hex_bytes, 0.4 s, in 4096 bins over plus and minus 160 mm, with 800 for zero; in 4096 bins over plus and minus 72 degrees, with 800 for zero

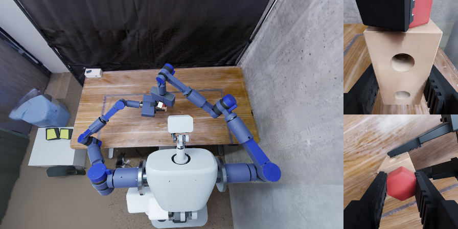R -65 933 471, -1 100 -1, -90 0 43, 21. L -72 984 471, 96 26 -2, -2 0 -100, 29. Camera 1186, -1 92 39, 100 1 0

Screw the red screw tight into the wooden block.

8017FF81A7FB807BAFE3E802811816800802806D18
